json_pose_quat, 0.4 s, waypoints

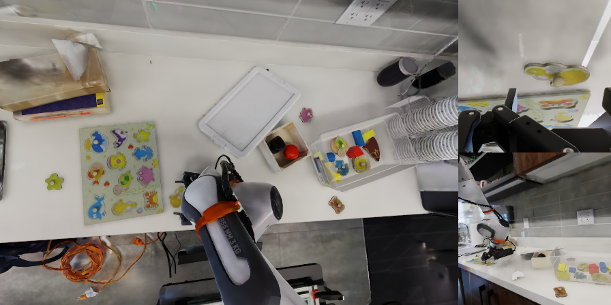R 427 252 26, 3 64 -77, -100 6 0, 88. Camera 454 200 700, 16 -17 -97, -4 -99 17
{"arm": {"position": [0.427, 0.252, 0.026], "rotation": [0.246, -0.645, 0.685, 0.235], "gripper": 0.088}}

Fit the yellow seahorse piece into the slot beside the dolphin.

{"arm": {"position": [0.426, 0.242, 0.057], "rotation": [0.211, -0.655, 0.697, 0.201], "gripper": 0.078}}
